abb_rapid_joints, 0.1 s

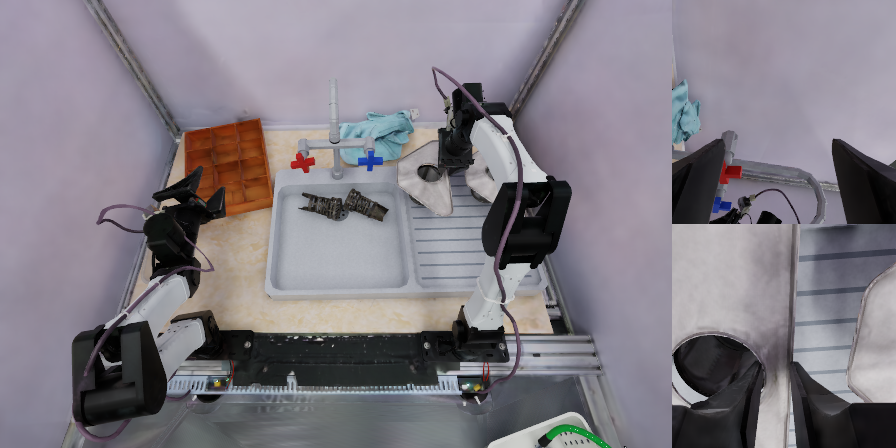R joints 2 109 100 -56 2 5, 428 -294 154, 39 -2 -92, -6 -100 0, 23. L joints 10 57 13 44 8 -106, 339 304 229, 100 3 -2, 1 28 96, 79. Camera -128 -28 855, 49 3 -87, 1 -100 -3
T_ROB_R: MoveAbsJ [2.1,109.5,99.6,-56.1,2.2,4.7], vmax, fine, tool0;
T_ROB_R: g_MoveTo 22.8;
T_ROB_L: MoveAbsJ [9.8,57.1,12.9,43.9,8.2,-106.3], vmax, fine, tool0;
T_ROB_L: g_MoveTo 79.1;

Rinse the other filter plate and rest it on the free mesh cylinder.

T_ROB_R: MoveAbsJ [2.2,108.0,97.2,-52.8,2.8,4.5], vmax, fine, tool0;
T_ROB_R: g_MoveTo 0.4;
T_ROB_L: g_MoveTo 79.7;
